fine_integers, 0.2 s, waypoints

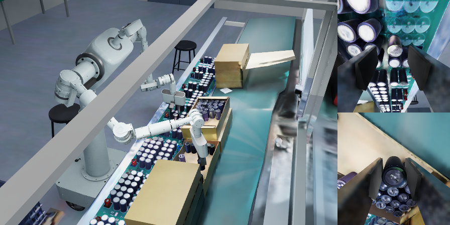R 660 -229 170, 18 6 -98, 56 -83 5, 34. L 338 250 112, -1 26 -97, -100 -1 1, 47. Camera 928 -1468 1339, -29 77 -56, 94 35 0
66009,-22892,16990,-29825,-9172,-2924,3398,33800,25016,11185,-20958,20744,2830,4698

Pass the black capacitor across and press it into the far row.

65812,-23236,18196,-28448,-8403,-3445,2377,33926,23906,11902,-20970,20739,2843,4762
